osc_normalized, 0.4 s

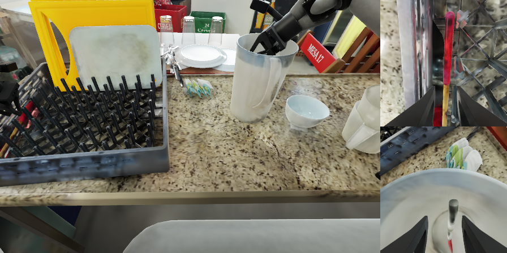R 598 -125 204, 20 62 -76, 89 -44 -12, 38. L 480 565 89, 19 11 -98, 13 -99 -9, 24. Base. Camera 63 60 447, 71 -1 -71, -1 -100 1

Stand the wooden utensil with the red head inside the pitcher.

[-0.022, -0.007, 0.006, 0.013, 0.022, 0.015, 0.13, 0.000, 0.000, 0.000, 0.000, 0.000, 0.000, 0.46, 0.000, 0.000, 0.000]
